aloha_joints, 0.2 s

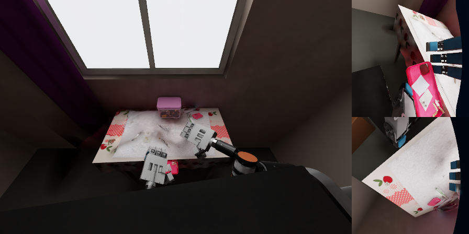R joints 120 -78 12 101 -25 -50 -146, 439 -190 62, 7 -48 -88, -99 -15 1, 141, tips -103 -34 149, -165 -202 126, -134 -218 126, -104 -235 124. L joints -82 -104 -22 61 -69 59 -84, 362 64 16, 14 37 -92, 95 21 23, 63, tips -101 51 143, -115 141 143, -85 152 141, -46 146 129. Torso joints 507. Base. Head -8 49. Camera 128 -9 707, 65 -9 -75, -14 -99 0
[-1.428, -1.817, -0.383, 1.073, -1.210, 1.029, -1.466, 0.43, -0.101, 0.051, 0.143, -0.115, 0.141, 0.143, -0.085, 0.152, 0.141, -0.046, 0.146, 0.129, 2.094, -1.355, 0.206, 1.764, -0.438, -0.867, -2.546, 0.99, -0.103, -0.034, 0.149, -0.165, -0.202, 0.126, -0.134, -0.218, 0.126, -0.104, -0.235, 0.124, 0.507, 0.000, 0.000, 0.000, -0.144, 0.849]

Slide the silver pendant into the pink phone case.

[-1.428, -1.817, -0.383, 1.073, -1.210, 1.029, -1.466, 0.42, -0.101, 0.051, 0.143, -0.116, 0.142, 0.143, -0.085, 0.152, 0.141, -0.046, 0.145, 0.129, 2.116, -1.340, 0.216, 1.747, -0.414, -0.837, -2.547, 1.00, -0.103, -0.034, 0.149, -0.165, -0.202, 0.125, -0.133, -0.217, 0.126, -0.104, -0.235, 0.124, 0.507, 0.000, 0.000, 0.000, -0.143, 0.849]
